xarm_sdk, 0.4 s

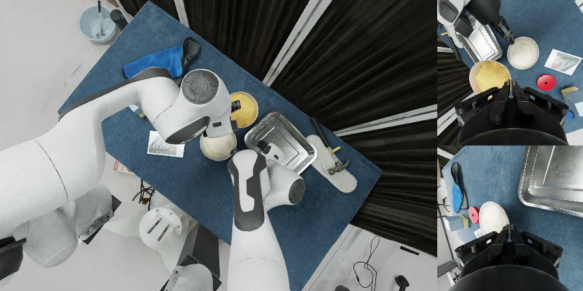R 483 -64 80, -2 53 -85, 3 -85 -53, 4. L 551 57 228, 12 -11 -99, -76 63 -16, 4. Camera 422 -15 1035, 5 2 -100, 62 -78 2
right.set_servo_cartesian([483.4, -63.7, 80.2, -148.1, 0.1, 1.8])
right.set_gripper_position(44)
left.set_servo_cartesian([550.9, 56.6, 227.7, -170.8, -0.4, -130.0])
left.set_gripper_position(43)

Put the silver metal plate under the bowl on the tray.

right.set_servo_cartesian([527.1, -120.4, 78.6, -148.2, 0.1, -5.3])
right.set_gripper_position(3)
left.set_servo_cartesian([551.0, 56.5, 227.6, -170.7, -0.3, -130.0])
left.set_gripper_position(5)
